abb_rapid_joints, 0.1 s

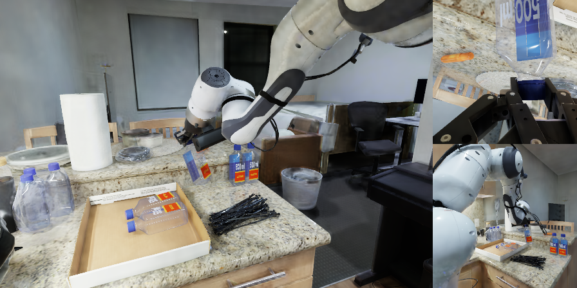R joints -1 31 10 -94 -73 168 60, 814 150 230, 76 -3 -65, -15 96 -22, 31. Camera 10 431 438, 87 -43 -25, -44 -90 -1
MoveAbsJ [-1.0,31.4,10.3,-94.5,-72.8,168.0,60.0], vmax, fine, tool0;
g_MoveTo 31.3;

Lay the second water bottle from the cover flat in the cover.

MoveAbsJ [-3.7,29.0,18.9,-98.8,-61.1,158.8,37.6], vmax, fine, tool0;
g_MoveTo 0.0;
